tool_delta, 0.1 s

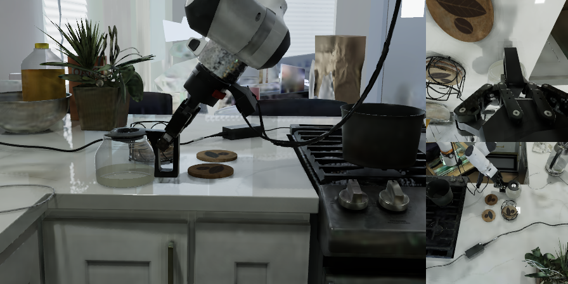R -93 214 989, -57 82 6, -12 0 -99, 27. Camera 295, 0 21 98, 100 -1 0

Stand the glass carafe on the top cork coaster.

R492501489500500500473
